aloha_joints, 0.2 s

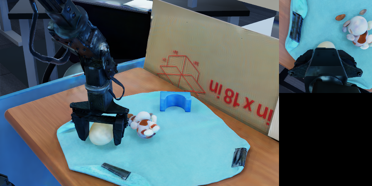R joints 29 11 37 0 39 -12, 235 133 18, 5 2 -100, 65 -76 2, 50. Camera -37 -358 398, 51 72 -48, 81 -58 0
[0.511, 0.192, 0.643, 0.007, 0.685, -0.206, 0.98]

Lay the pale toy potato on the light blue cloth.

[0.511, 0.158, 0.634, 0.007, 0.721, -0.209, 1.00]
